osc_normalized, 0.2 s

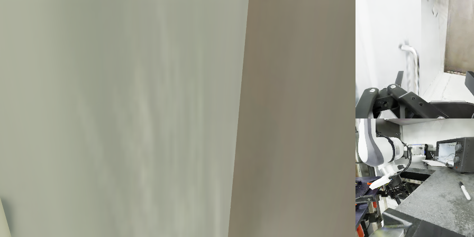R 352 -43 -134, 38 -27 -88, -71 53 -47, 88. Camera -134 547 546, 64 -60 -47, -68 -73 0

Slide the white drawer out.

[0.006, -0.002, -0.044, 0.014, 0.019, -0.005, -1.00]
